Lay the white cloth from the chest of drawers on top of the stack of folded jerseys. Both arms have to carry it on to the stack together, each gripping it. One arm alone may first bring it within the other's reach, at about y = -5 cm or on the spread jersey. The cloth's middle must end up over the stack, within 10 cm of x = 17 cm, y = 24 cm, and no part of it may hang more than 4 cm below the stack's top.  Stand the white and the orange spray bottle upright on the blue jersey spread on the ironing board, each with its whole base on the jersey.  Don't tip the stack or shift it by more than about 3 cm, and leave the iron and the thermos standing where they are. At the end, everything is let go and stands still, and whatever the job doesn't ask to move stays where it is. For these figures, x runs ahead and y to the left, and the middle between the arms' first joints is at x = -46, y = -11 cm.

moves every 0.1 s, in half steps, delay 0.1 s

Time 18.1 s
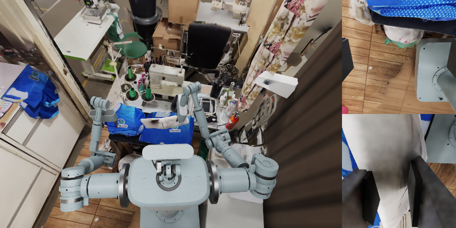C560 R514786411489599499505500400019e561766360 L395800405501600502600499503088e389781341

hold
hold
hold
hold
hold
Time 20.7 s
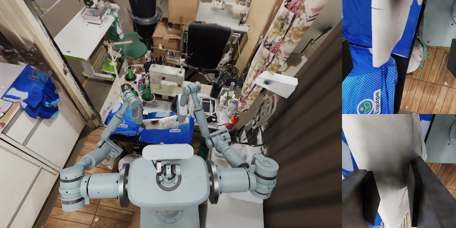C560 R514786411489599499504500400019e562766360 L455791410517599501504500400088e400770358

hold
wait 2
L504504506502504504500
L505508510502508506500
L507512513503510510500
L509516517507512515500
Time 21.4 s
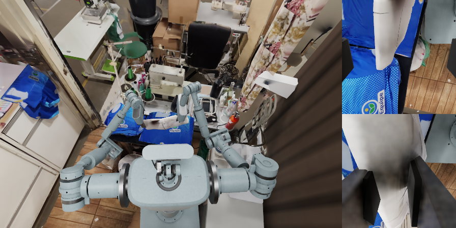C560 R514786411489599499504500400019e562766360 L456793412511599502498502400088e401768359

L507520515505510512500
L505524508504506506500
L504524506502504504500
L502520506502504504500
L502520504500502502495
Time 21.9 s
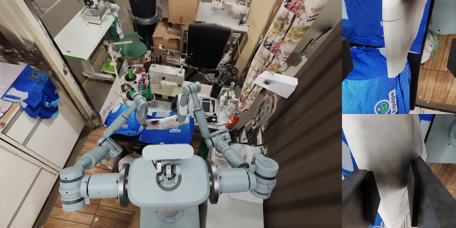C560 R514786411489599499504500400019e562766360 L458798415506600505493505400088e401767361

L502520500500500502495e490500499
L500518500e488502499
L498518500
L500516500
L500514500
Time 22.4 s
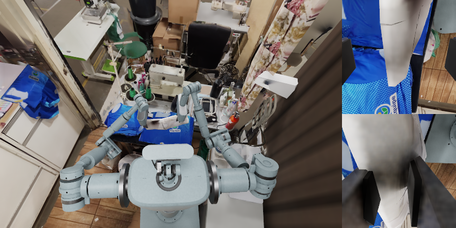C560 R514786411489599499504500400019e562766360 L458803415505600505493505400083e399768360

L500512500
L500510500
L500510500
L500506500
L500506500500502500481
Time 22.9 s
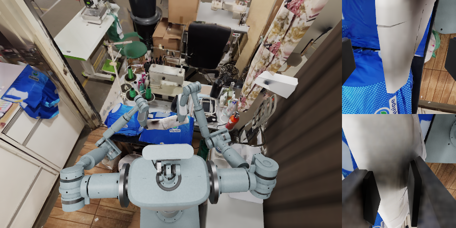C560 R514786411489599499504500400019e562766360 L458805415505600505493505400083e399769359

L500508500500502500481
L500508500500500500494
L500506500
L500506500
L500506500
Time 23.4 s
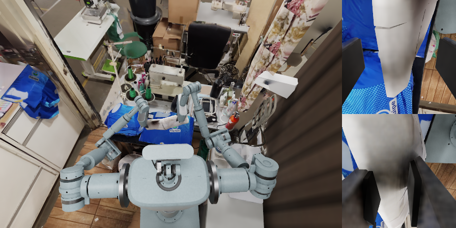C560 R514786411489599499504500400019e562766360 L458807415505600505492505400066e399769359

L500506500
L500506500
L500504500
L500504500
L500506500
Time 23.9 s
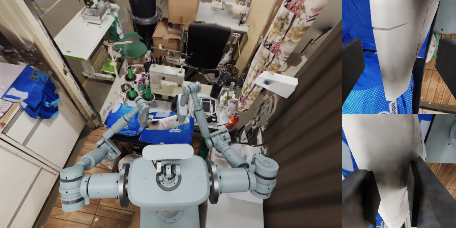C560 R514786411489599499504500400019e562766360 L458808415505600505492505400066e399769358

L500506500
L500504500
L500504500
L500506500
hold
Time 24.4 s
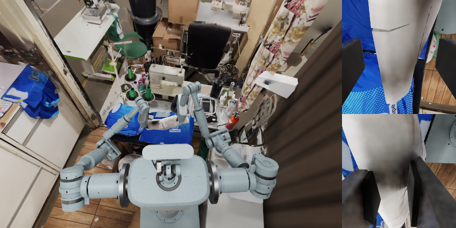C560 R514786411489599499504500400018e562766360 L459809415505600505492505400066e398770358

L500502500500500500460
L500500500500500500460
L500500500500500500460
L500500500500500500469
L500500500500500500481
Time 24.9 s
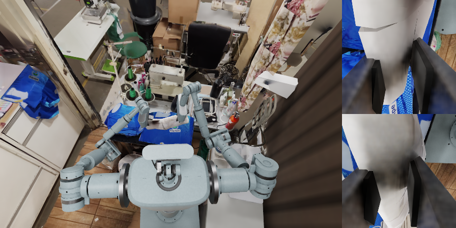C560 R514786411489599499504500400018e562766360 L459809415505600505492505400019e398770358

L500500500500500500482
L500500500500500500482
hold
hold
hold
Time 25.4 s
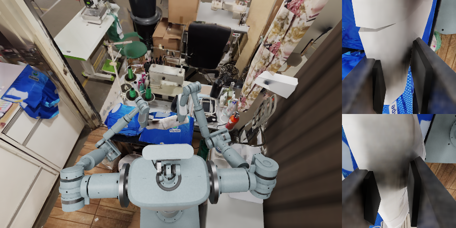C560 R514786411489599499504500400018e562766360 L459809415505600505492505400019e398770358

hold
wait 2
R494498504504500502490 L490492501502498502490
R488496505506498504490 L482484505506498504490
R484494505508498507490 L479480507508498505490
R484494505508498507490 L479482507508498505490
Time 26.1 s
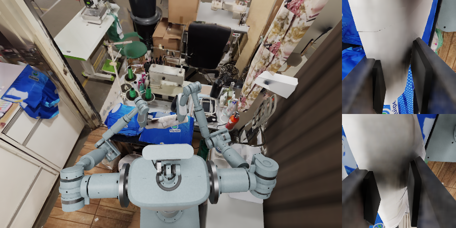C560 R512785413487599503504504400018e562766360 L456807416503600508493508401019e397770358

R486494505506498504490e514502507 L481484507506498504490
R484498505508496505490e516502507 L479486507508498507490
R481500509510496505490 L475488508510496507490
R479502507508498507490 L475490506510496507490
R479502507508498507490 L475490506508496507490
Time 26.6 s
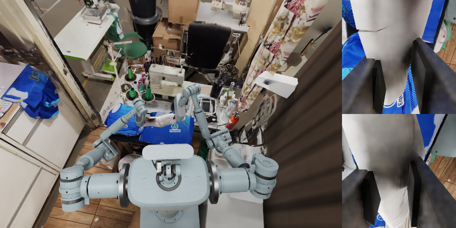C560 R507784415481598510506511401019e564767360 L450804418497599516495515401019e394769358

R479502507508496507490 L475488506508498505490
R477502506510496507490e516508501 L473488508510498505490
R484502505508498505490e520504505 L479492507508498505490
R486508505506498502490 L480498505506498504490
R479512507508498505490 L475500506508496505490
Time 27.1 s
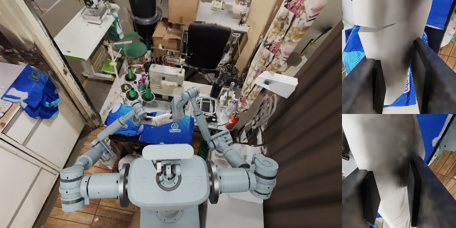C560 R502785416476596516508519402019e565770358 L444801420492597522495522403019e390769357

R477512508510496505490 L474502506510496507490
R477514506510496505490 L474502506510496507490
R477514506510496505490e518512495 L472502506510496505490e489514483
R475514506510496505490e520510497 L472502506510498505490e491516481
R483512507508498505490 L480504503506498504490
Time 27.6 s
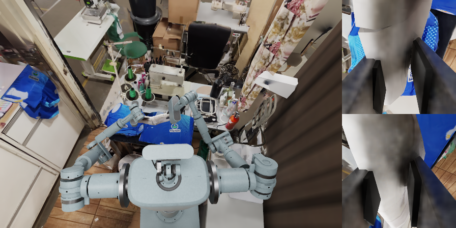C560 R495789419471592525511529405019e567773355 L436801422486594531497531405019e385771355

R483512507506498504490 L480502505506498504490
R479514507508498505490 L475502506510498505490
R477514506510498505490 L474504506510496505490
R477514508510496505490e518508499 L474504504508496505490e493516479
R477516508508496505490e520506501 L476504504508498505490e498518478
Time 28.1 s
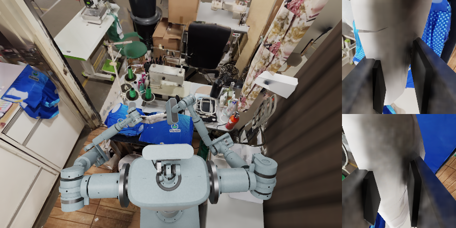C560 R489792420466589530511536407019e569776353 L430802423481591538498538407019e382773352

R479516509508498505490 L476506504510498505490
R479514507508498505490 L478504504510496505490
R479514507508498503490 L476502504508496505490
R479514509508498505490 L475502506508498505490
R477514508508496505490 L475504506508498505490e497516480
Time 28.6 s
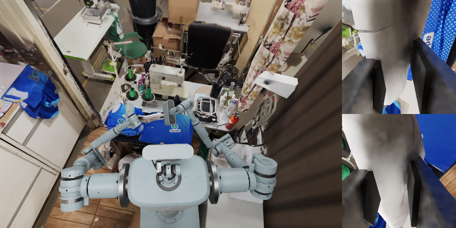C560 R483795424461584537511545411019e572778352 L423802425476586545498546411019e378776347

R477514510508496505490e514504501 L475504506508496505490e502520476
R477514510508498505490e514504501 L478504504508496505490
R479514511508498503490 L475502506508498505490
R477514508508496505490 L475502506508498505490
R485510507506498502490 L484502505506498502490e501514482
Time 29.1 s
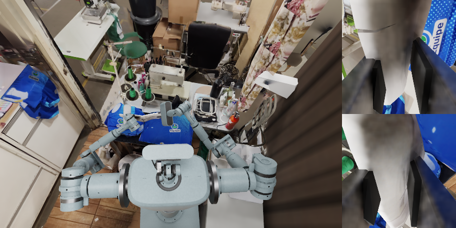C560 R477798427457580542511551415019e573779351 L417803427472582550498552414019e376778343

R485508507506500500490 L484504505506498502490e504516478
R477508510508498503490 L479508507506498500490
R477510510506498502490e504498506 L473508508506498500490
R477510510506498500490e501496508 L473506508508498503490
R477508512508498501490 L475506508508498503490
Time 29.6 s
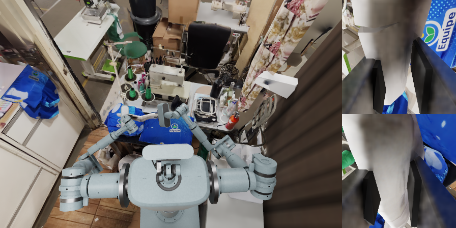C560 R472801428455577546512556418019e573780349 L412804429470578555498557418019e373780338

R477510510508498501490 L475506508506498500490e492510477
R475510510506498500490 L473506510506498500490e492510475
R475510510506498500490 L475506508508498503490
R486506505 L486504503
R485506507504500500490e505494510 L486506505504500500490
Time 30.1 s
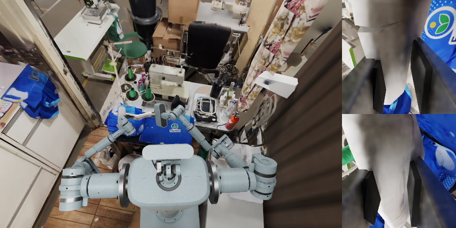C560 R467803432454574550512561421019e571779350 L406805431468574559498562421019e369781334

R479506513506500502490e503492512 L479506511506498500490
R479508513508498501490 L473506510506498500490
R479510513506498500490 L475506510506498500490
R477510512506498500490 L473506510506498502490
R475508512506500500490 L475506510506498500490
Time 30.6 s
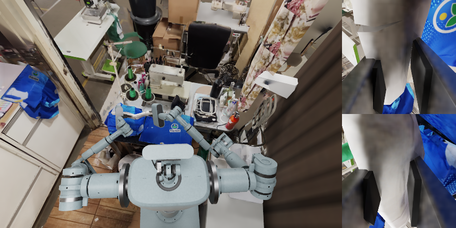C560 R461805435453570554512565425019e570778351 L401807434467571563498566425019e365781331

R475508512506500500490 L475506510506498500490
R477508512508498501490e497490512 L473506510508498503490
R487506507e505490514 L484504505
R487504509504498500490 L484504505504500500490
R479506513506500500490 L479504511506500500490
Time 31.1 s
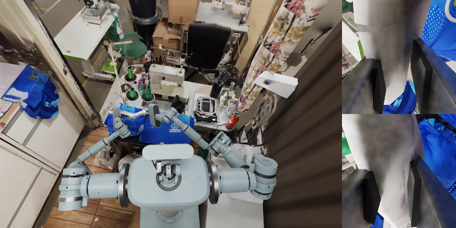C560 R456806438451566557512570429019e568776353 L396808437467567567498570429019e361780327

R477508512506500500490 L473506510506498500490
R475508510506498500490 L475506510506498500490
R477508514506498500490 L475506510506498500490
R477510514508498501490e493488512 L475506510508498501490
R477510512508498501490e493488514 L475506510508498503490
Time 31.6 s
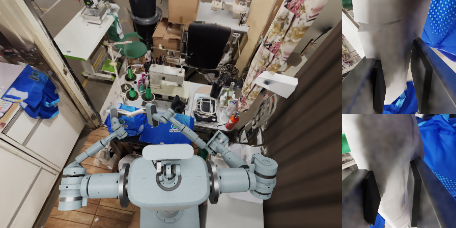C560 R449809441450562561512574434018e565775353 L390809440465562570499575433019e357780324

R477508512506498500490 L475508510506498502490
R485504509 L485504507
R487508507506498500490 L486508503504498500490
R481512511508498501490 L482512505508496501490
R479516511508498501490 L478516502508496501490
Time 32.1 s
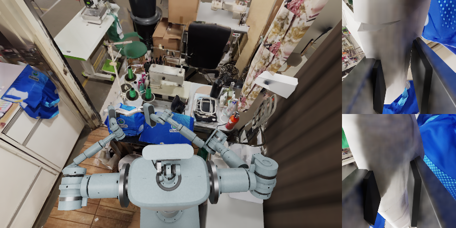C560 R444811445449558564513578439019e562773354 L384812442463557573499579438019e355780321

R479516511508496501490 L480514503508496501490
R481518511508496501490 L478514502508496501490
R481516513508496501490 L480516503508496501490
R485514509506498500490 L482512503506496502490
R490516501508498499490 L488516495508498501490
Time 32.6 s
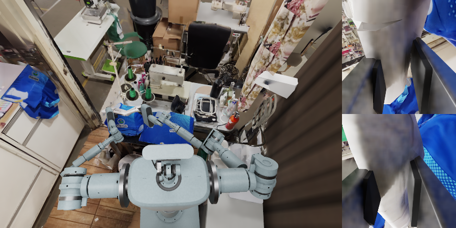C560 R440815448446553566513582445019e559773353 L380815443460552575500582443019e354781317

R492522495510496501490 L493522489510498501490
R494524494508498501490 L493528485508496501490
R498518496e492512477 L497516492
R499514492506498500490e494516475 L499514492504500500490
R499516488508500501490 L501514490508500501490
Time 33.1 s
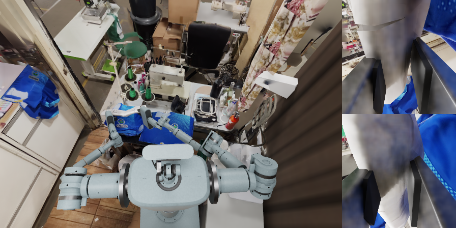C560 R438819447445547569514587453018e558775349 L378819440459545579501587451019e354783312

R501520486506500500490 L501518486506500500490
R501516490 L501516488504500500490
R501514492504500500490 L501514492504500500490
R501512492506500500490 L501514492504500500490
R501512490 L501512492504500500490
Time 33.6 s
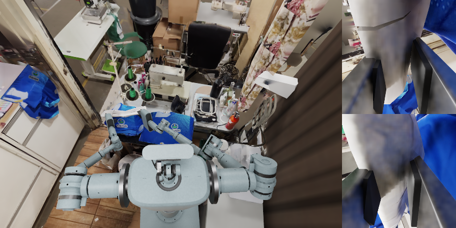C560 R439822444445543571514589457019e558778345 L377822438458541581500589455019e354784308

R499510490502500500490 L503510492504500500490
R501510492504500500490 L503510492
R500510494 L500510494504500500490
R498508494 L502506496
R498504496502500500490 L502506494
